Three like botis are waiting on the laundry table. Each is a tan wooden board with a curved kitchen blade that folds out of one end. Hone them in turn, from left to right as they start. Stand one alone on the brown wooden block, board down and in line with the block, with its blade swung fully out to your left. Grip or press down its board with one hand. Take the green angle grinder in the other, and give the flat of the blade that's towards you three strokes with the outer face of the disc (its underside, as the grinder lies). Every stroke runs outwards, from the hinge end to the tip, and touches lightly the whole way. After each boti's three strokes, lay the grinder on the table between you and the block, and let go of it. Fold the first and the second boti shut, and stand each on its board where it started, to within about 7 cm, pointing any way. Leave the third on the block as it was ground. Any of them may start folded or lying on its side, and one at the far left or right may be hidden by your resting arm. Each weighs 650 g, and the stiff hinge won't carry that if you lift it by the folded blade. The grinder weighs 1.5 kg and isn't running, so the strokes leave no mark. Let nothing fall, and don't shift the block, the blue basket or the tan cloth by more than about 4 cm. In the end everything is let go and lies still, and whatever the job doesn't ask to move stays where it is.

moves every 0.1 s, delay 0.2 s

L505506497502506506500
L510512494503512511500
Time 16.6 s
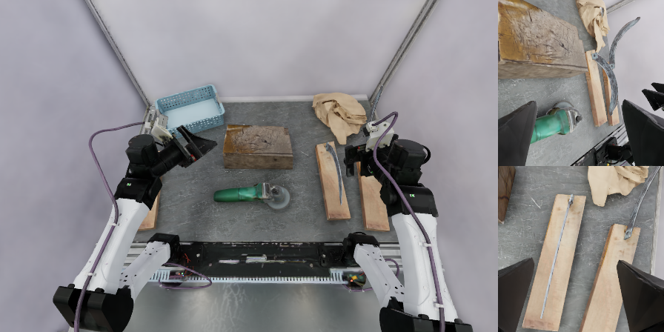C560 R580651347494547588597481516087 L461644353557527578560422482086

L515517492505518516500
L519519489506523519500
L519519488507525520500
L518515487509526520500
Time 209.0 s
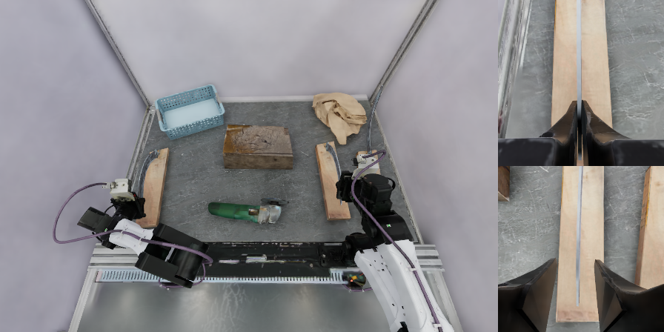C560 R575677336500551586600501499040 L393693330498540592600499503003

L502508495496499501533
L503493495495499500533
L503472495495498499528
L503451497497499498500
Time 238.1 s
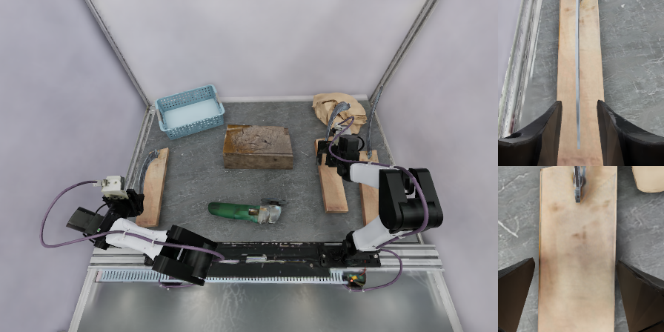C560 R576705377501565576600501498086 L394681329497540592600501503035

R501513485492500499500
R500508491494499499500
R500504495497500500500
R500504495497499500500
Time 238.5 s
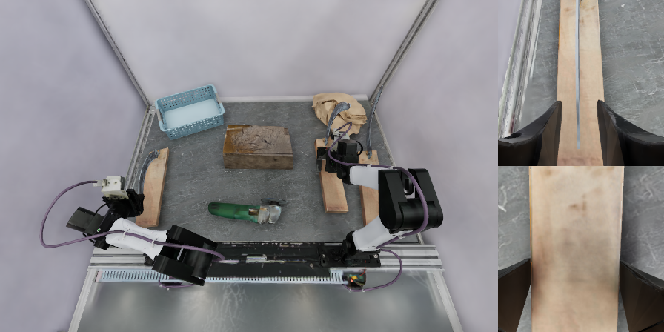C560 R576709373501570572600501498086 L394681329497540592600501503035

R500504495497500500500
R500504496
R500504497
R500503497
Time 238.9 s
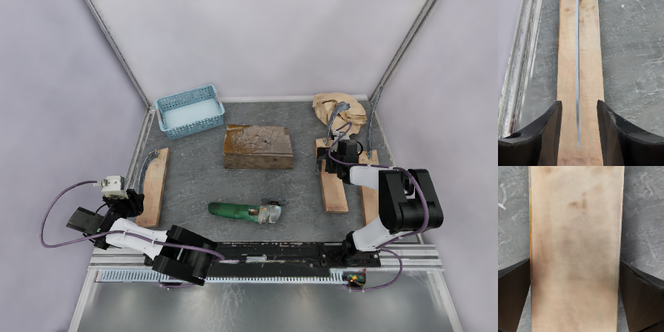C560 R576709373501570571600501498086 L394681329497540592600501503035

R500503497
R500503497
R500503498
R500503498
R500503498
R500503498
R500503498
R500503498
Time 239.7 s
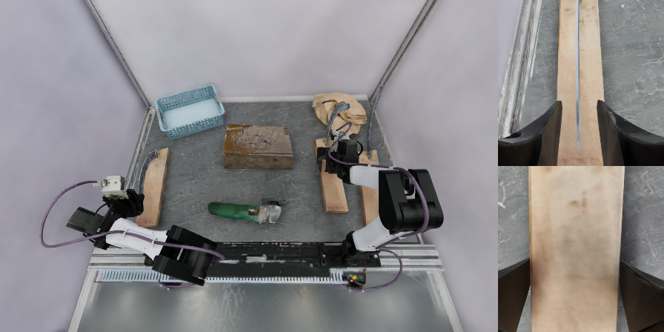C560 R576709372501571570600500498086 L394681329497540592600501503035

R500503498
R500503498
R500503498
R500503498
R500503498499500500460
R500503498499500500460
R500499498499500500460
R500499498499500500460
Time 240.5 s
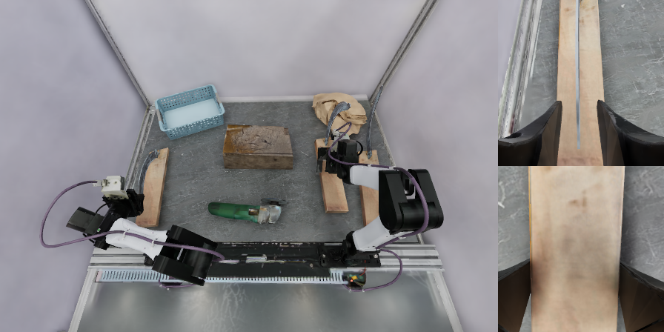C560 R576709372501571570600500498081 L394681329497540592600501503035

R500500498499500500460
R500490499
R500481499
R500469499
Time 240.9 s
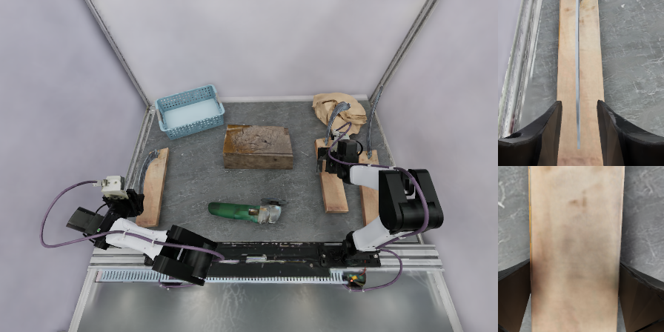C560 R576709372501571570600500498081 L394681329497540592600501503035

R500458500
R499459507505499500490
R499460517510499500490
R498462526514499500490
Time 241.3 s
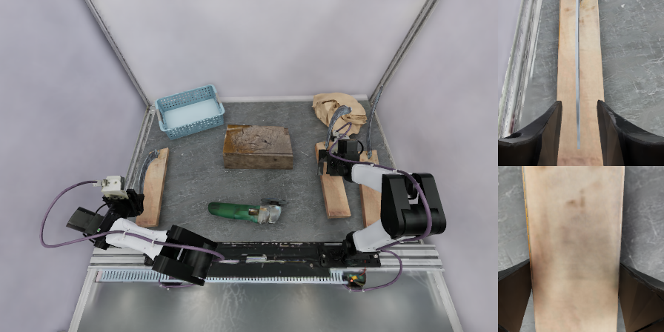C560 R576709365501580560600500497081 L394681329497540592600501503035

R498461531517499500490
R498460533518498500490
R498460535519498500490
R498460536519498500490
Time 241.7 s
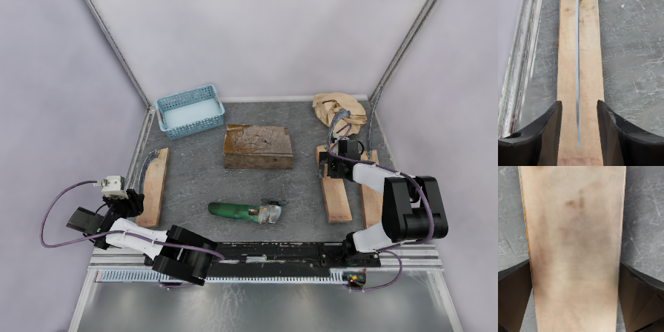C560 R576709363501583556600501497081 L394681329497540592600501503035

R498462537519499500490
R498466536518499500490
R498474529515500501490
R498484521512500501490
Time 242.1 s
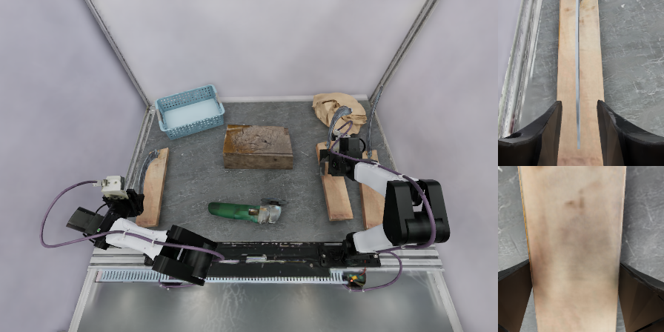C560 R576703366501579561600500498081 L394681329497540592600501503035

R499491515508500501490
R499494512507500501490
R499496509505500500490
R499497507504500500490
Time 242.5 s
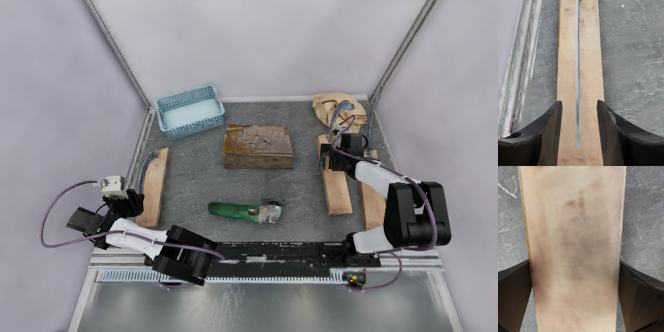C560 R576700370501575566600500498081 L394681329497540592600501503035

R500500503
R500502500
R500504498
R501505497
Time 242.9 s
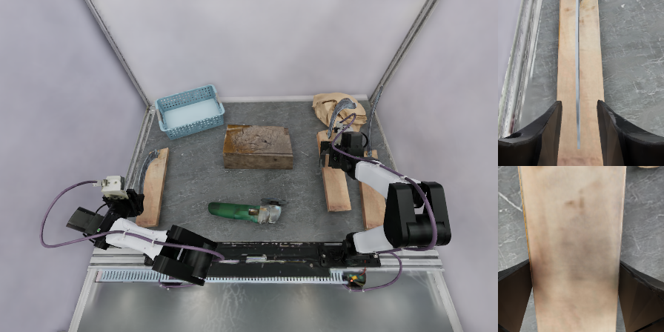C560 R576698372501571570600500498081 L394681329497540592600501503035

R501505496
R500505496
R500505496
R500505496
R500505496
R500505496
R500504497
R500503498
R500502499
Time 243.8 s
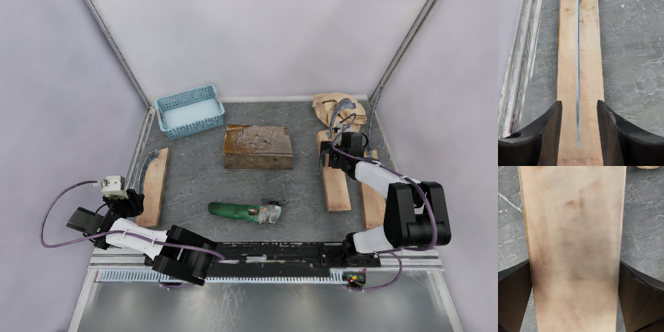C560 R576699372501572570600500498081 L394681329497540592600501503035

hold
R489489504499492501490 L506484510500499503540
R477476508499484501490 L512468519499498506540
R467464512499476501490 L519451529501499512540
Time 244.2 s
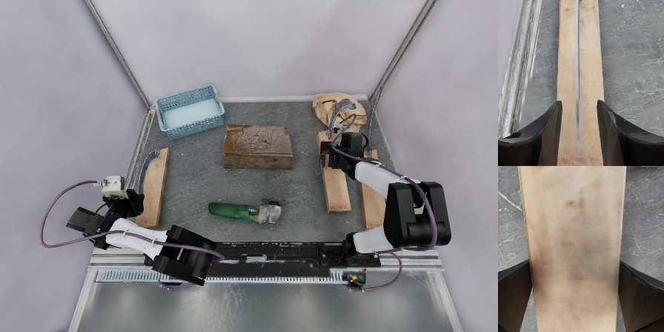C560 R576699372501572570600500499081 L394682329497540591600500503046

R460451518501472502490 L517438533505498518513
R461451519503473502490 L509441529507494518509
R465460514501475502490 L504451525508491515500
R468472506498477501490 L500454522509489514500
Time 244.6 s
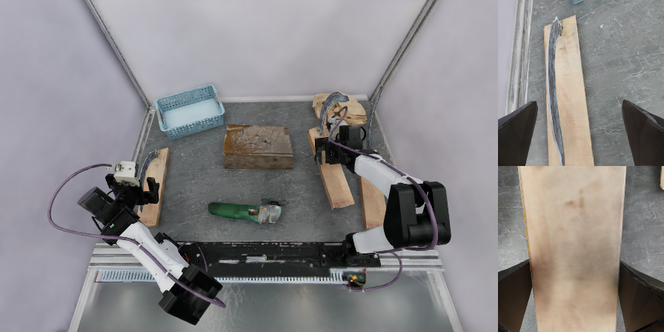C560 R567689376485571568598501521081 L406667339503537593598515491086

R469480502496478501490 L501452521511489514500
R469481502496478501490 L503447522513490514500
R468478504497478501490 L505445522514490514500
R475478505499483502490 L497453516513489510500
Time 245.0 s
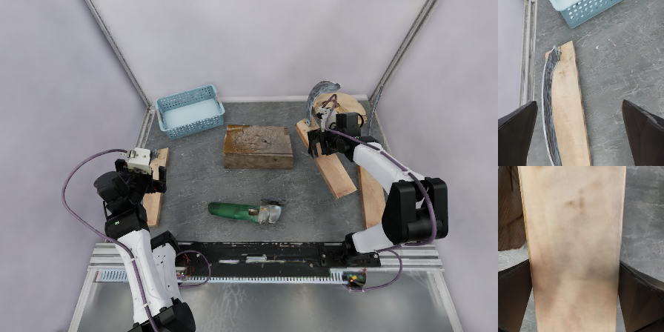C560 R559684378472573563592501539081 L414659344501534594596527490086

R475478505500484502490 L499455516513490509500
R474480503499483502490 L502457516513490508500
R470481504498481502490 L513452520514494508500
R472482503499483502490 L511454517514495506500
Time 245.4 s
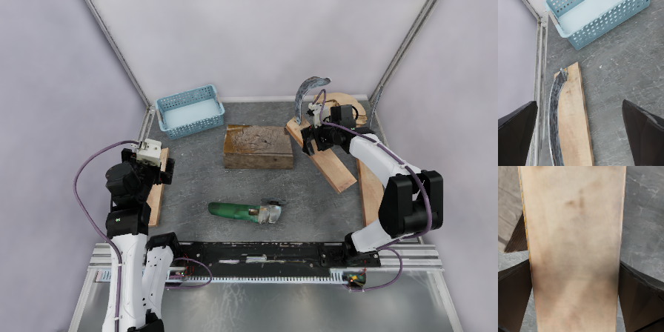C560 R552681380464574556584501554081 L421651349499527596592537491086

R471482502499483502490 L507452516515492506500
R471482499498482502490 L508451515516492506500
R468481501498481502490 L519447516516495508500
R473482500498483503490 L513452514515495506500
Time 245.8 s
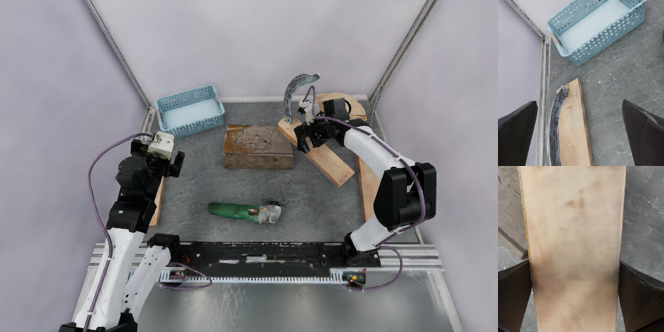C560 R545679382457575550576500565081 L429643353501521598590543490086

R472483498498483503490 L510451512515493506500
R471484496497482503490 L512451511515492506500
R467484496497480503490 L519447512516493507500
R472485495497483504490 L515453510514494505500
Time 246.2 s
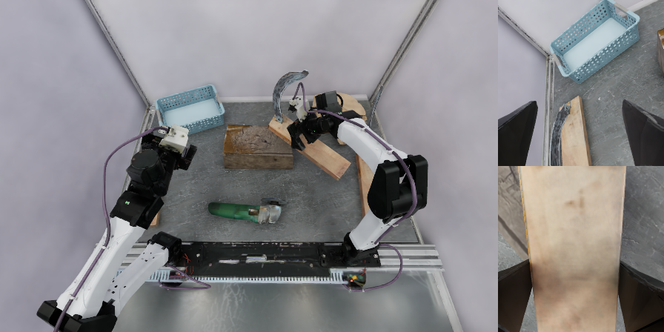C560 R539677384452576544568500574081 L436637356501515599587549492086

R466484493497479504490 L512459508512494503500
R461483492496476503490 L514462506511495502500
R453483494497471503490 L524462505511498502500
R447485492497468504490 L531462506511500501500
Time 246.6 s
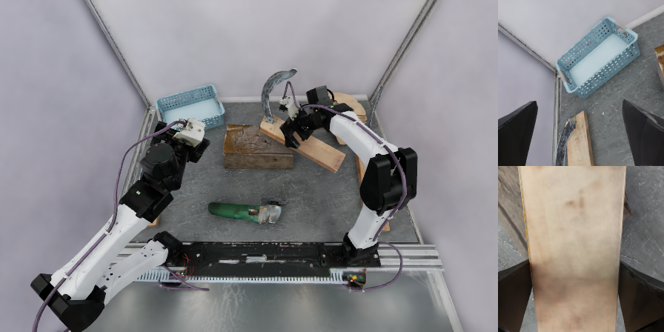C560 R529676387446577534553499585081 L446629358503508600582557493086

R450489486496468505490 L517470505509498500500
R457491482494471505490 L503474503508495498500
R466492481494476505490 L493477500507494497500
R479490481494483505490 L492475498508495496500
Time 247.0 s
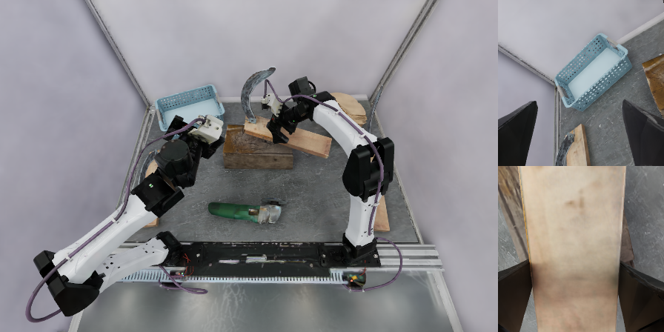C560 R516676389439576522530497595081 L455628360507507600579561490086

R483490480494485505490 L493476499507495495500
R485488481494487505490 L494477499507496495500
R483488483494487506490 L495480499506497496500
R482489483494488506490 L497487499504498497500
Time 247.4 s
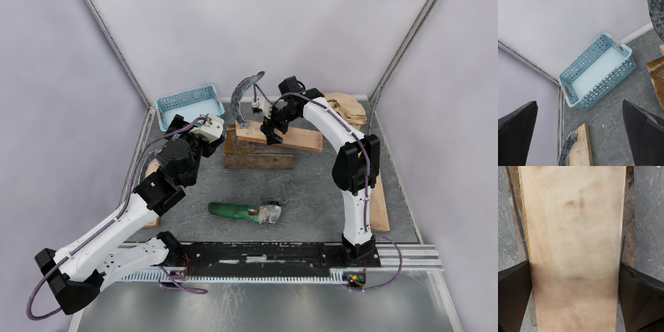C560 R511677389437577514518497598081 L453625360503504600580560495086

R483490481493488506490 L499496499
R484489480493489506490
R485488481493490506490
R486488480493490506490 L501502500
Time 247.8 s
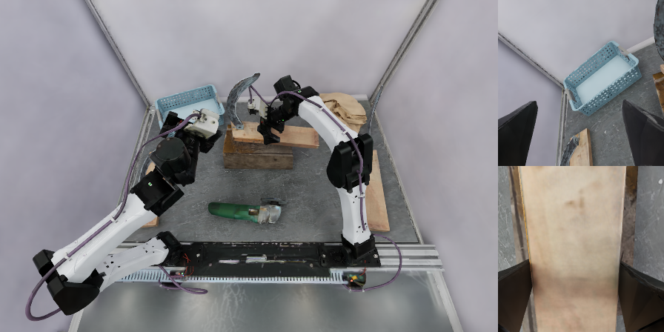C560 R507678390436576510510496599081 L452621360501500600582557499086

R488487480492491506490 L501502500
R491487480492493506490 L501502500
R494486480492494506490 L501502500
R495486480492495505490 L501502500
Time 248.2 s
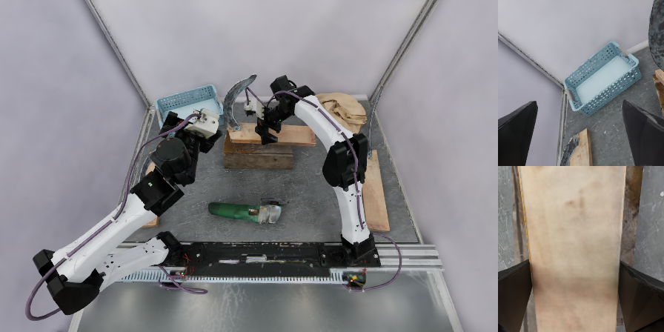C560 R505679390436576507505495600081 L452621360501500600582557499086

R495486481492496505490 L501502500
R495485481492496505490 L501502500
R495487482492496505490 L500502500
R496491483493497505490 L500502500
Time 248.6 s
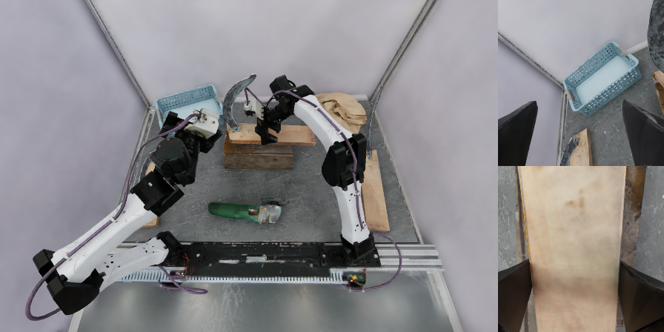C560 R504677389435576506505496600081 L452621360501500600582557499086

R498497486493498503490 L500502500
R499501490495499502490
R501502493496499500490
R501502497
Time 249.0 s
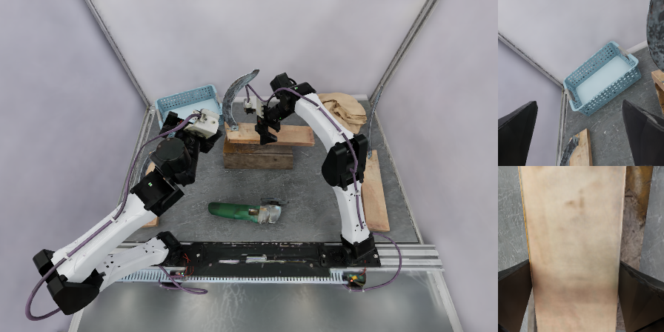C560 R503674386432573500502501600081 L452621360501500600582558499086

R501502499
hold
R500501503
R500500503
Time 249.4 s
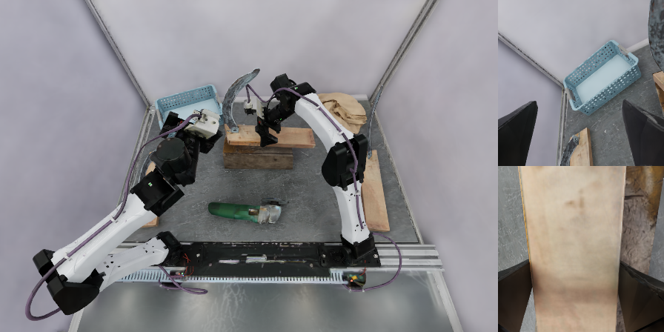C560 R503675384432573498501504600081 L452621360501501600582558498086

R500500503
R500499503
R500498502
R500499502
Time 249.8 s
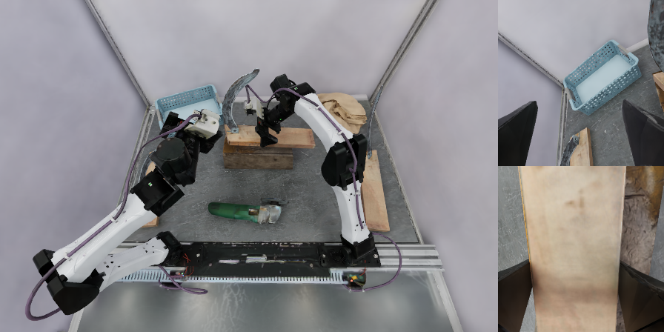C560 R503675384432573498501504600081 L452621360501501600582558498086

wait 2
R500510501
R501518501
R501523501
R502525499
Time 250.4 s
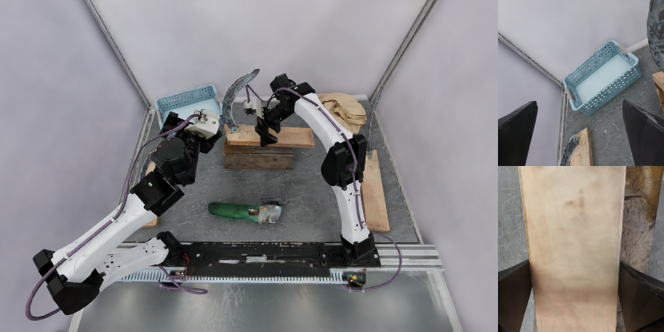C560 R503676385432573499501502600081 L452621360501501600582558498086

R501518499
R501513500
R502511499
R502508498
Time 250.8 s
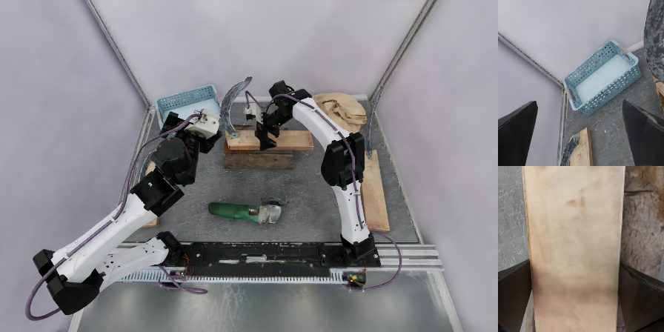C560 R503684385432573498501504600081 L452621360501501600582558498086

R503506498
R503509497
R503512497
R504513497
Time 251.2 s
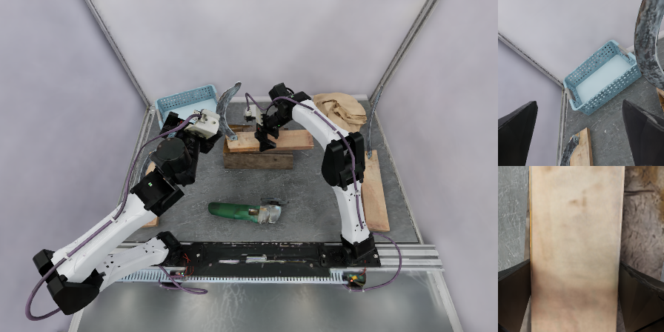C560 R502685385431573498501503600080 L452621360501501600582558498086

R503512497
R504512497
R504512497
R504512497
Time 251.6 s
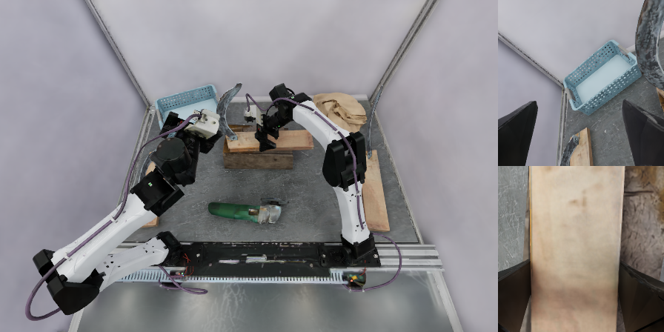C560 R502685386431572499501502600080 L452621360501501600582558498086

R504512496
R504512496
R504511497
R504511497498501497490
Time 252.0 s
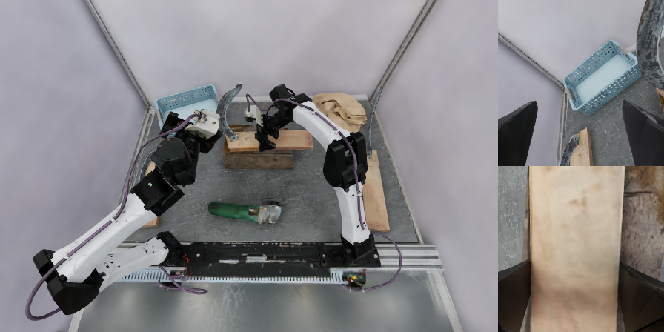C560 R502685386430571500500500600080 L452621360501501600582558498086

R504511497498502497490
R504511497498502497490
R504511497498501496490
R504511497497501496490
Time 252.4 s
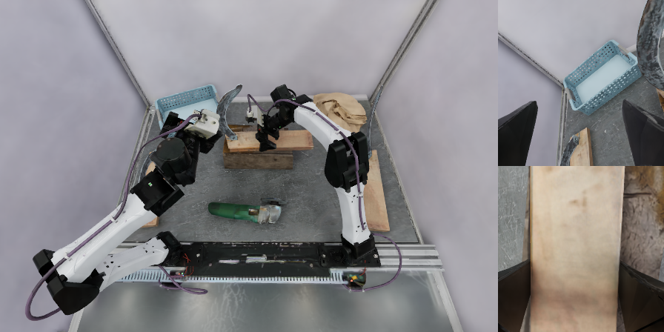C560 R502685386429570501500499600080 L452621360501501600582558498086

R504511497497501496490
R504510497497501496490
R504510497497501496490
R504510498497501496490
R503510498497501496490
R503510498497501496490
R503509497497501497490
R503509497497501497490
R503509497497501497490
R503509497497501497490
R503509497497501497490
R503508497497501497490
R503509497497501497490
R503509497497501497490
R503509497497501497490
R503509497497501497490 L512496508500500502500
R503509497497501497490 L524492516500499505500
R503509497497501497490 L526490518501498505500
R503509497497501497490 L530492521501498506500
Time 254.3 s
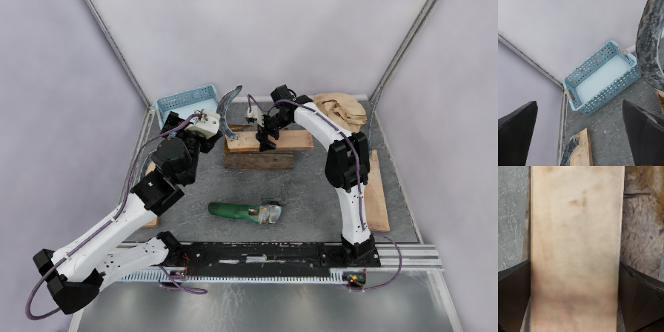C560 R502685386429570501500499600080 L457619362503501600581559497086

R503509497497501497490 L528493520501498506500
R503509497497501497490 L523485515502498504500
R503509497497501497490 L526482517503498503500
R503509497497501497490 L529486518503498504500
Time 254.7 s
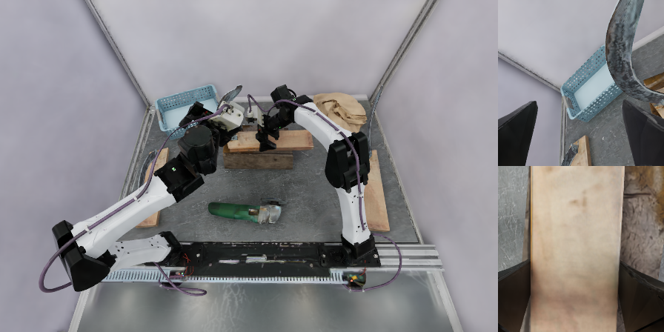C560 R502685386429570501500499600080 L467620368503503600576565496086

R503508497497501497490 L527490517502498505500
R503509497497501497490 L530493518501498505500
R503509497497501497490 L530493517501499504500
R503509497497501497490 L528491516502499503500
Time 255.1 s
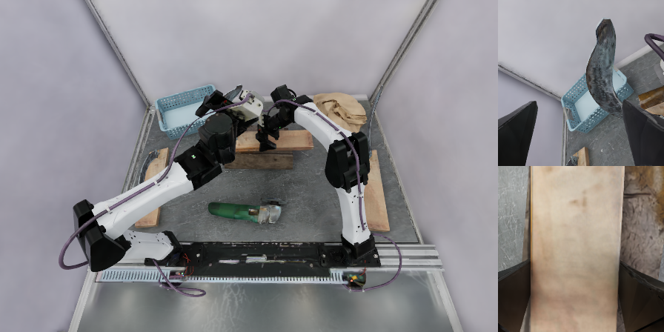C560 R502685386429570501500499600080 L478618373503503600572570496086

R503509497497501497490 L516492525
R503509497497501497490 L503494534
R503508497497501497490 L495493529
R503509497497501497490 L488491533
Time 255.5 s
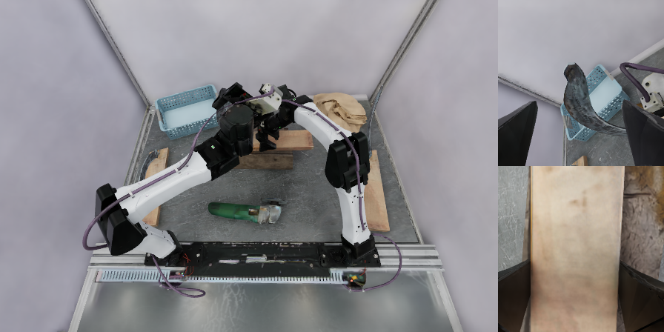C560 R502685386429570501500499600080 L487617379503502600569572496086

R503509497497501497490 L487490535
R503509497497501497490 L485484528
R503509497497501497490 L481484518
R503508497497501497490 L471491506499502496500
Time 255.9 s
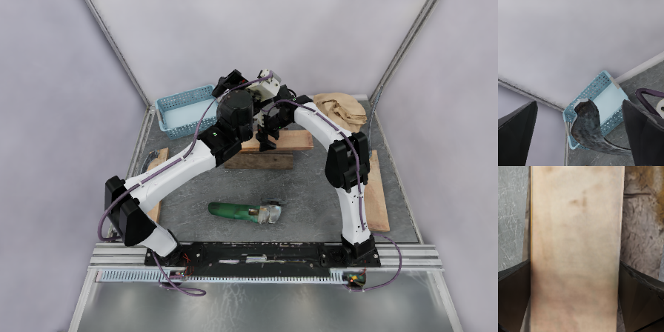C560 R502685386429570501500499600080 L484613389500500600571570500086

R503509497497501497490 L462495500499502490500
R503509497497501497490 L459496498499501487500
R503509497497501497490 L453499494500501483500
R503508497497501497490 L450501494500500480500
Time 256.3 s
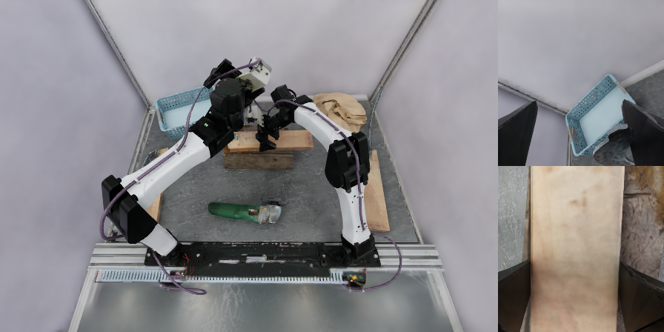C560 R502685385429570501501499600080 L476612393503502600575566497086

R503508497497501497490 L456501493501499482500
R503508497497501497490 L453504494501498481500
R503508497497501497490 L454506494502499479500
R503508497497501497490 L459505494502499482500
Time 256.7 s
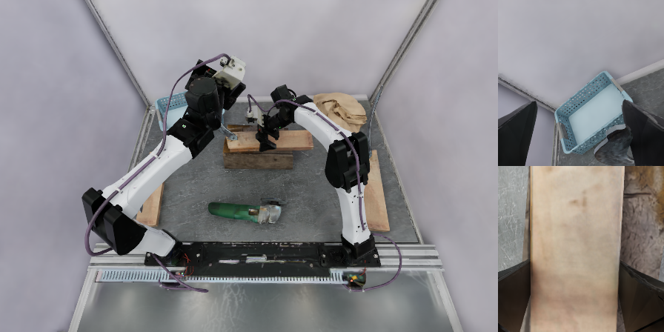C560 R502685385429570501501499600080 L464613393503503600584553496086

R503508497497501497490 L456508494502499480500
R503508497497501497490 L458510494502500479500
R503508497497501497490 L463509494503499481500
R503508497497501497490 L460512494503499480500
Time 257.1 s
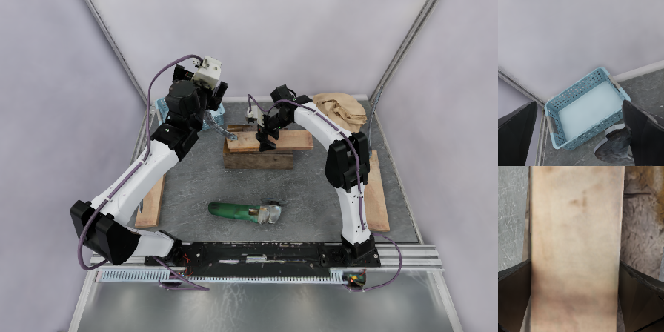C560 R502685385429570501501499600080 L452617393503504600592539496086

R503508497497501497490 L463513495503500479500
R503508497497501497490 L467511495503500482500
R503508497497501497490 L465515495503499481500
R503508497497501497490 L466516495504500479500
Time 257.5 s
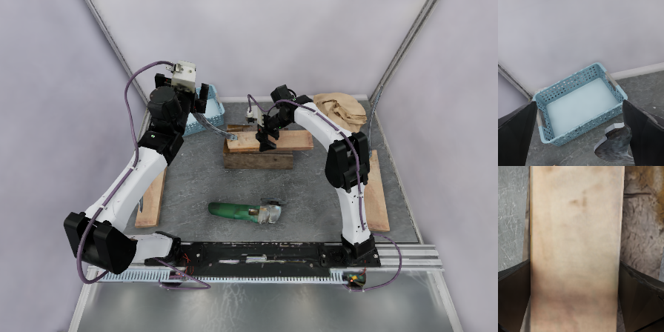C560 R502685385429570501501499600080 L442623393502505600597523497086

R503508497497501497490 L470513495505500481500
R503508497497501497490 L467518494504499480500
R503508497497501497490 L469518494505500480500
R503508497498501497490 L474515494505500482500
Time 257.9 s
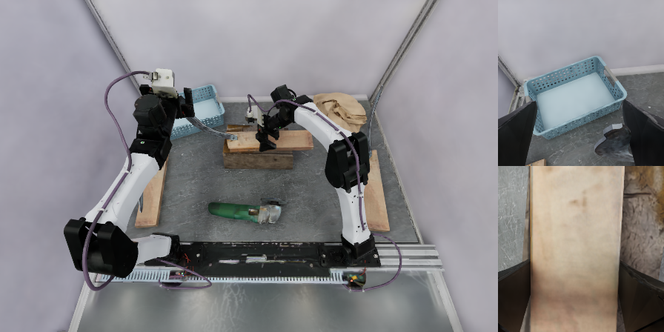C560 R502685385429570501501500600080 L434629393502505600600509497086

R503508497498501497490 L472519494504499481500
R503508497497501497490 L473520495505500480500
R503508497498501497490 L476517495505500483500
R503508497498501497490 L473524496504499482500
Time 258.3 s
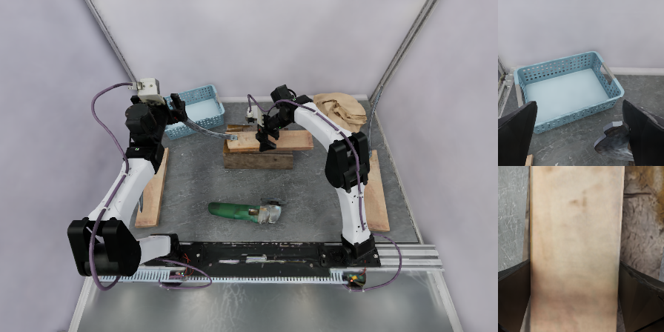C560 R502685385429570501501500600080 L427636393503505600600491497086

R503508497498501497490 L474527497505499480500
R503508497498501497490 L477525498504498483500
R503508497497501497490 L482518498503498488500
R503508497498500497490 L486511497501497494500
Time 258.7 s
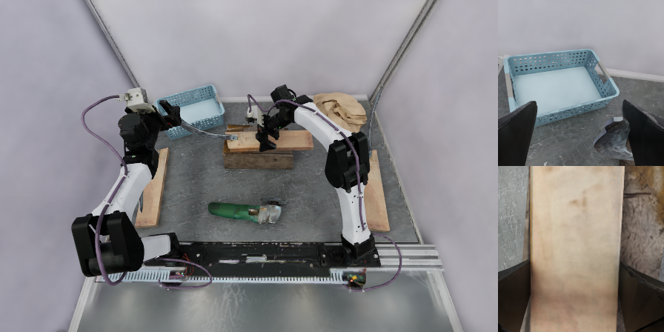C560 R502685385429570501501500600080 L421643393505502600596474495087

R503508498498500497490 L485511496500496496500
R503508498498500497490 L485510496499495498500
R503508498498500497490 L499500489499495502500
R503508497498500497490 L514490482499495506500
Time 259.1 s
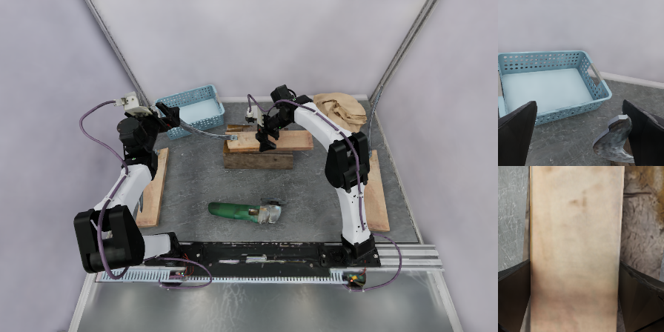C560 R502685385429571501501500600080 L421643393507500600595470493087

R503508497498500498490 L515490474499495505500
R503508498498500498490 L514492470499496505500
R503508497498500497490 L505503472497497503500
R503508497498500497490 L501514478495497502500
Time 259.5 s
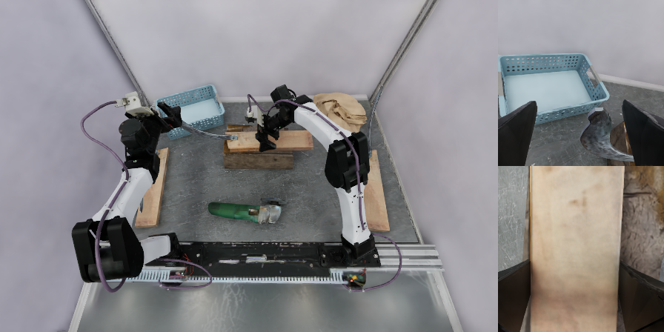C560 R502685385429571501501500600080 L425637386504496600596473495087

R503508497498500498490 L501517483494499501500
R503508498498500498490 L503516486494500501500
R503508498498500497490 L504512486496500501500
R503508497498500497490 L504509486497500501500
